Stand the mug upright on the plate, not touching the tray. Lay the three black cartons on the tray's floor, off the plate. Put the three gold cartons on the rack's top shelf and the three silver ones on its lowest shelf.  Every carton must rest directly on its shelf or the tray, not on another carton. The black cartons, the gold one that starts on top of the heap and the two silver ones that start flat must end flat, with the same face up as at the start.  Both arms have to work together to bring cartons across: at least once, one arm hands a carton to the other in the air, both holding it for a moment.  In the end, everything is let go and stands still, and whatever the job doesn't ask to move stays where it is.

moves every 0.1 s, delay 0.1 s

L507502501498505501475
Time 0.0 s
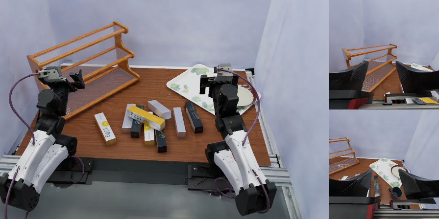C542 R552670484497482598600493502087 L407667490497458591599487498086

L513504502497509502475
L518505502495513502481
L519504502495515502500
L520502501494517502500
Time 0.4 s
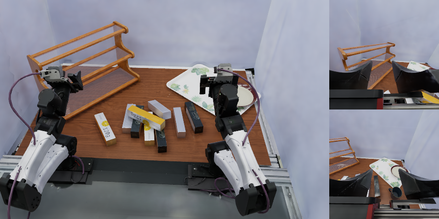C542 R552670484497482598600493502087 L409669491503461592599489492062

L522498500494518502500
L526495498495521502500
L530494496495524503500
L532496497493526504500
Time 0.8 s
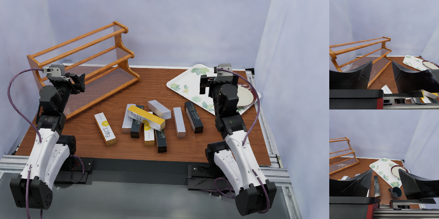C542 R552670484497482598600493502087 L413673493515470594598490481062

L533498497492527505500
L537500498490531507500
L539504499489533508500
L540506499488535510500
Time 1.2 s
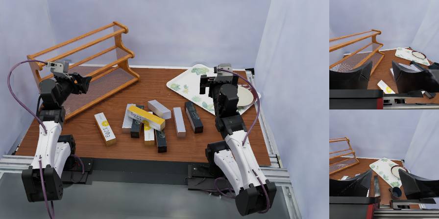C542 R552670484497482598600493502087 L420677495537482591592490461062

L542507498489536512500
L543507497490538514500
L542507496492538516500
L543508494494540517500
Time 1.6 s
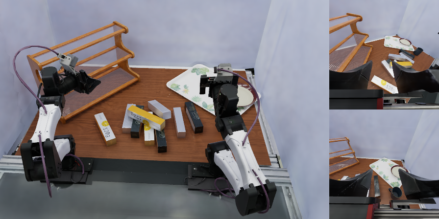C542 R552670484497482598600493502087 L430683498565502576576486436062

L542510493496540517500
L540512491499540516500
L539513490501540515500
L537515488503539513500
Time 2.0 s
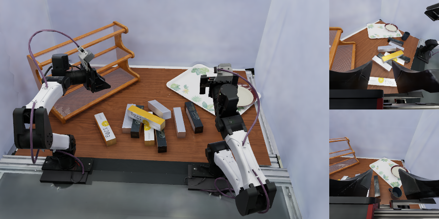C542 R552670484497482598600493502087 L443689499586521546549486414062

L536513487505538511500
L535514485506537509500
L533515485506536507500
L532516484506536506500
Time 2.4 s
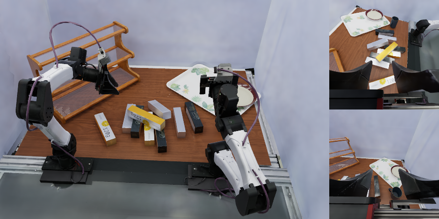C542 R552670484497482598600493502087 L455698499593536510514489402062

L531516484506536504500
L531515485507535502500
L531515485507535501500
L528513487507532500500
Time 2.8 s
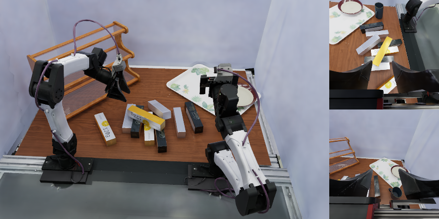C542 R552670484497482598600493502087 L466707497588543480482492402062

L527511489507530499500
L522511492507526499500
L519510494507523499500
L513511494505517499500
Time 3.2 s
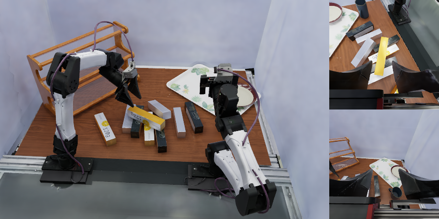C542 R552670484497482598600493502087 L474713496580546462458497409062

L508512493503513499500
L502506493502508499500
L500499496501504499500
L499493497
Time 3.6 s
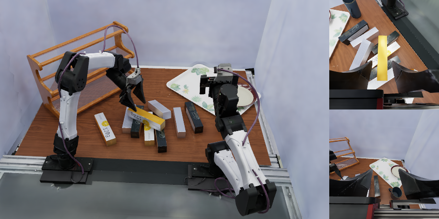C542 R552670484497482598600493502087 L477719496575548454448500415062

L500492496
L500491496
L499491496
L500491496
L500492497
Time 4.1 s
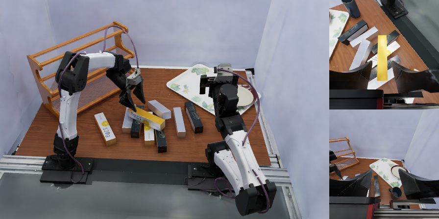C542 R552670484497482598600493502087 L476719495574548453447500415062

L501493499
L501494499
L501495500
L501496500
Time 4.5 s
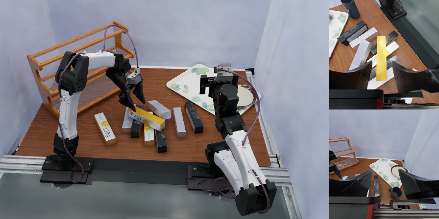C542 R552670484497482598600493502087 L476719495574548453446499416062

L502496500
L502497500
L501497500
L501497500
L501497501
L501497501
L501498501
L501498501
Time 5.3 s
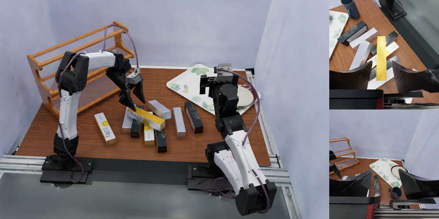C542 R552670484497482598600493502087 L476718495574547453446500416062

hold
hold
hold
hold
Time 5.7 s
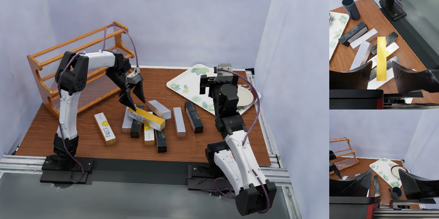C542 R552670484497482598600493502087 L477718495575547453446500416062

hold
L501507501
L502514502
L502523502
L502531501
L500538498498499502500
L499540496497499503500
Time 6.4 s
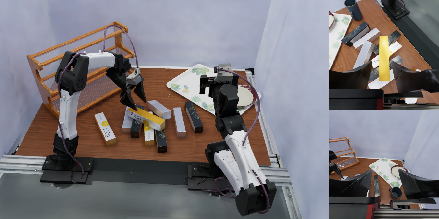C542 R552670484497482598600493502087 L478719496576547455446505416062

L499538496496499503500
L499534497496499503500
L499533496495499504500
L498534495494500504500
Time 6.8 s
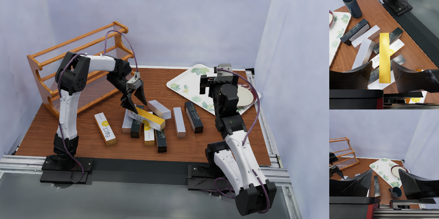C542 R552670484497482598600493502087 L478724497577547456447508416062

L497533494493500505500
L496533493493500505500
L496533493494500505500
L496533493494500504500
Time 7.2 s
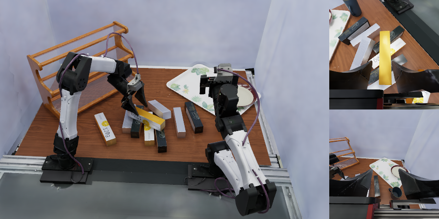C542 R552670484497482598600493502087 L478727497576547456447507416062

L496530493494500504500
L496527493494500504500
L496524493494500504500
L496523493494500504500
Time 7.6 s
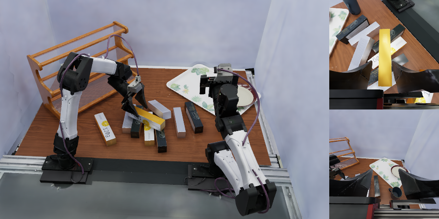C542 R552670484497482598600493502087 L478730497576547456447507415062

L496521493495500504500
L497513495497500503500
L498504498
hold
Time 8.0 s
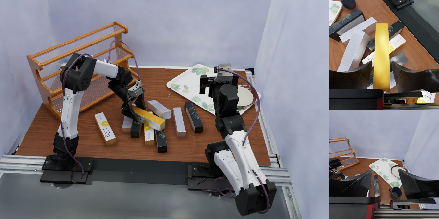C542 R552670484497482598600493502087 L477735495575547453447501415062

hold
hold
hold
R500500500500500500479 L499499500500500501460
R500500500500500500479 L499499500500500501460
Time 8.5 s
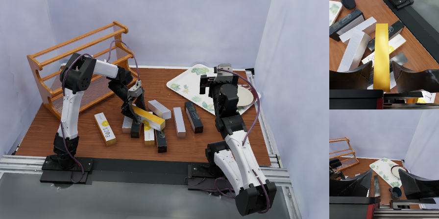C542 R552670484497482598600493502085 L477735495575547453447501415057

R500500500500500500484 L499499500500500501460
L500499501501500501467
L500499501501500501468
L500499501501500500468
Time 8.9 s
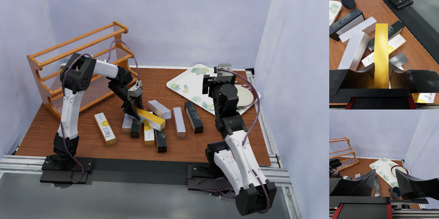C542 R552670484497482598600493502067 L477735495575547453447501415033

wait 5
R494508504495498501500 L500487495499499499490
R487516508489497502500 L501475490497499497490
R476524514483493502500 L499461487497497497490
R470527516479491503500 L497448484497496497490
R470525517477492503500 L491435492498489497490
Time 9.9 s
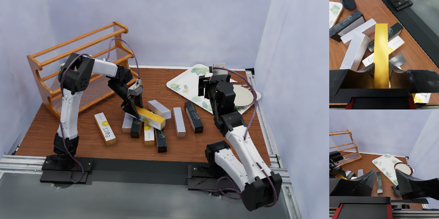C542 R544678488487498599599492513067 L477729494576548455448502415033

R470522517477492504500 L485427500498483498490
R464523518476491504500 L477424516499475499490
R459526519475489503500 L470424530499468500490
R452531519473487503500 L466427542499463500490
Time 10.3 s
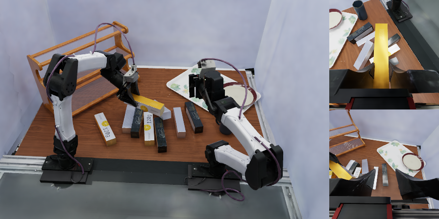C542 R534689495480526594598496522067 L472708496582549471464505407033

R447534519473486503500 L467426550500461500490
R442537517473486502500 L468427551502460499490
R438538515473486502500 L467428553503460498490
R442534512476487502500 L466430553504459497490
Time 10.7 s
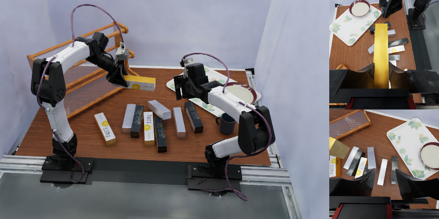C542 R520705501471554579594501534067 L463691507586552499497504400033

R447527511480489503500 L464429553505459497490
R455519511484492503500 L463430553506458496490
R460515510487493503500 L461430552507457496490
R471512508490495502500 L459432551507457495490
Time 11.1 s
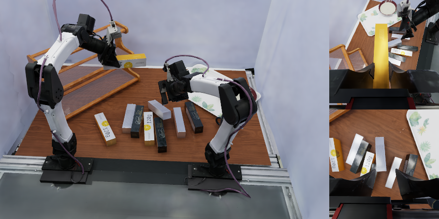C542 R505719504465573559590508543067 L452674519578553532535505406033

R480511505493496502500 L458434551508456495490
R489503502496498502500 L456440551507456494490
R492496502 L455451551505456494490
R494488503501500503500 L452461550504456493490
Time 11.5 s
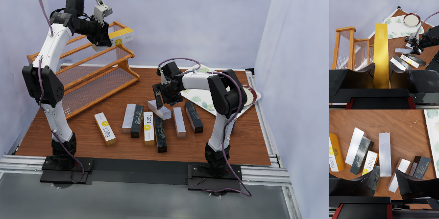C542 R501726505464579550588511545067 L442655530561548563568509427033

R494486504502500503500 L450465549504456493490
R494487504502500503500 L450468545506456492490
R495487504502500503500 L451468543507457493490
R495489503502500502500 L454474539507461493490
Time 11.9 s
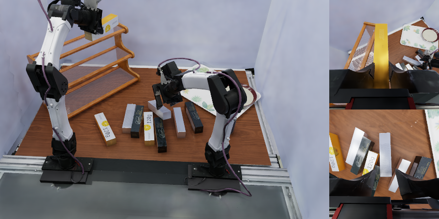C542 R500725505464579550588512545067 L430648541535547581591505458033

R497492502 L457477537507464494490
R499495500 L463483535507470494490
R500497500 L468486534507474495490
L475492532506481496490
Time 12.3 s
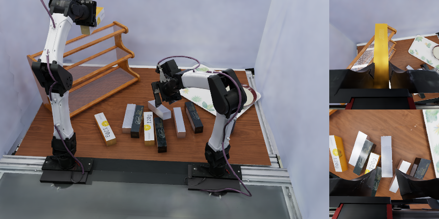C542 R499723506463578551588513546067 L421645549511546588599502486033

L480496531506485498490
R500498500 L484495524506490499490
R500498500 L487491519507493499490
R500498500 L489484515509495499490
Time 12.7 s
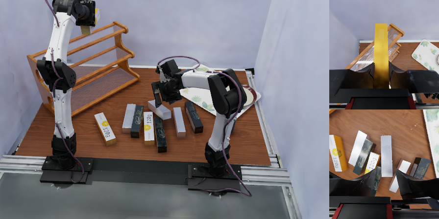C542 R499724506463578550588513545067 L418649554502549587600501497033

R500498500 L489480513510495499490
R500498500 L489480513510495499490
L490480513510496499490
L491480513510496499490
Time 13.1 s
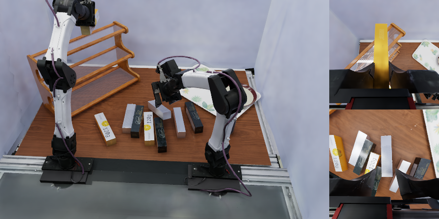C542 R499723506463578551588513546067 L417649554501549587600501499033

L495483513509498499490
L499487511507499499490
L502492509505500500490
L502496506
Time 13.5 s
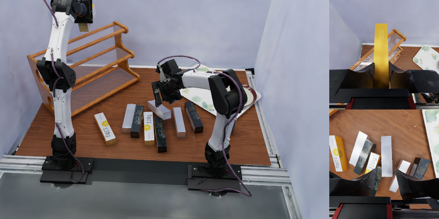C542 R499723506463577551588513546067 L415645556498544590600500502033

L502498502
hold
L502501499
L502502499
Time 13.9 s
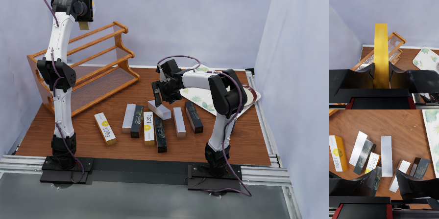C542 R499723506463577551588513546067 L415644558498541591600500502033

L502502498
L501502499
L502502499
L501502499
L501502499
L500502499
L501502499
L501502499
L500502499
L500502499
R500506504501500502500 L500505500
R500512508503500504500 L500508500
R501522507503501504500 L500515503
R502531503502501503500 L499513502
R503531501 L500510505506500499490
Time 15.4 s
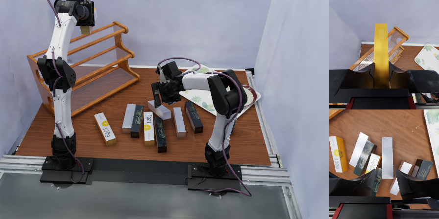C542 R499727506460575552587514547067 L415655560497550587600502502033

R502529501 L499506510510500499490
R501526501 L500505517511500498490
R501525500 L499504523510499498490
R501521500 L499497520509499499490
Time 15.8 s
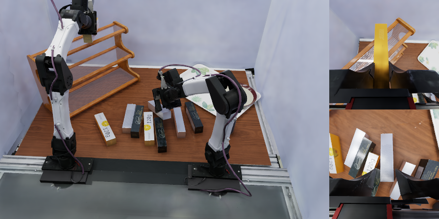C542 R499732505459574554587514547067 L416664563497549587600501502033

R501516500 L498499519507499499490
R501512501 L497508518504499499490
R502512500 L497517518
R503513499 L496522516499499500490
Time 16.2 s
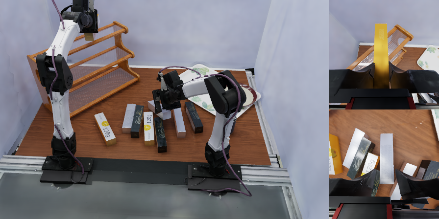C542 R498733506458572555587515547067 L416662566498544590600500502033

R503513498497501499500 L496521513
R503512498497501499500 L495516510
R502508498 L495512508
R501503499 L494507506
